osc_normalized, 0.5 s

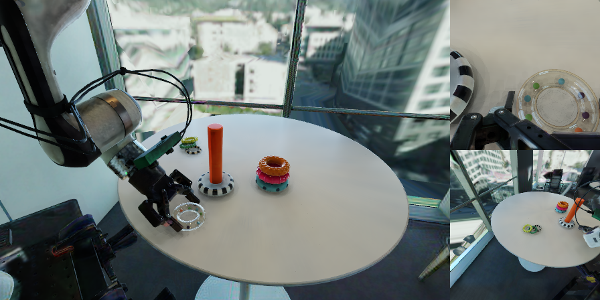R 403 -58 14, 40 -65 -64, -84 -54 2, 88. Camera 212 -419 417, 55 68 -48, 78 -63 1

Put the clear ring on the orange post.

[0.000, 0.002, 0.003, 0.001, -0.002, 0.014, -1.00]
